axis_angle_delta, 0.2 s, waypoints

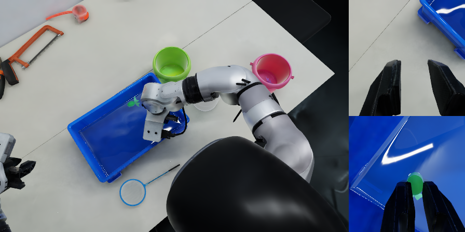R 280 -78 33, -10 -3 -99, 80 59 -10, 14. L 368 247 189, 32 -32 -89, -78 -62 -5, 31. Camera 96 39 726, 24 -21 -95, -66 -75 0

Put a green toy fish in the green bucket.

right position: -0.1 0.1 4.4; rotation: 0.27 0.92 -0.29 0.9; gripper: 0.7
left position: 0.0 0.0 0.0; rotation: 0.13 -0.36 -0.92 0.1
